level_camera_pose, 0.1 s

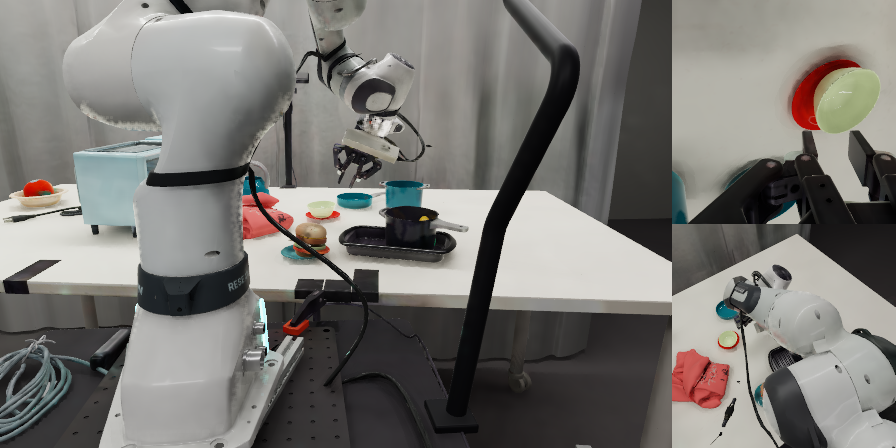R 27 224 1187, -35 86 36, -93 -38 0, 30. Camera 338, 0 28 96, 100 0 0
R507556547465586536407462500030

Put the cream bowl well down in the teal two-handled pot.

R504564550465586537407463500030
